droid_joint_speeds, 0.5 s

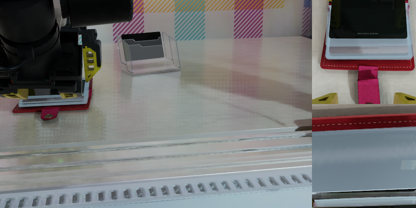R joints 58 152 142 -83 -1 62, 258 117 29, -5 -2 -100, -6 -100 3, 84. L joints -86 82 29 -33 -47 -81, 133 123 41, 72 0 -69, -3 -100 -4, 42. Camera -390 60 180, 94 -14 -30, -15 -99 -1

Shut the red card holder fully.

[0.00, 0.01, 0.02, -0.01, 0.00, 0.00, 0.13, 0.04, 0.12, -0.05, 0.22, -0.09, 0.06, 0.53]
